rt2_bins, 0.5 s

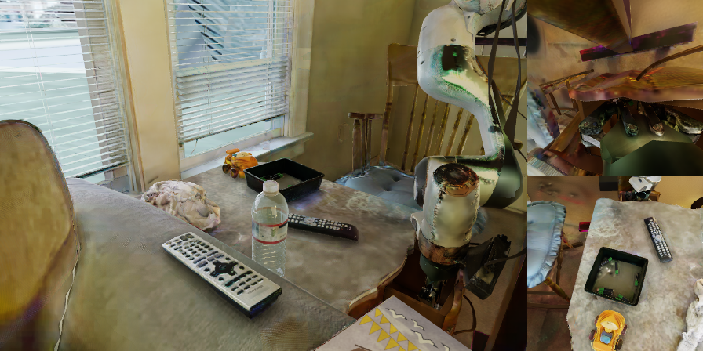R 247 43 -119, -4 -29 -96, 14 95 -29, 30. Camera 222 786 449, 50 -77 -40, -83 -55 2

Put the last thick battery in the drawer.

0 132 152 202 130 131 134 255
